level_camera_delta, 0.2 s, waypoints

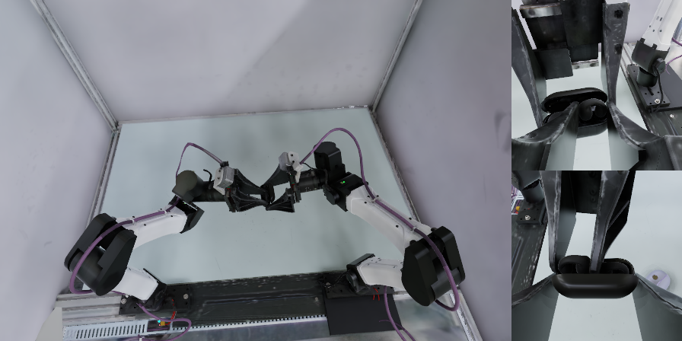R 21 726 402, -98 18 -10, -10 1 99, 68. L 8 702 386, 99 -13 -6, -5 2 -100, 26. Camera 956, -1 83 56, 100 2 0

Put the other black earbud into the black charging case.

R500500500500500500459 L500501501500500500495
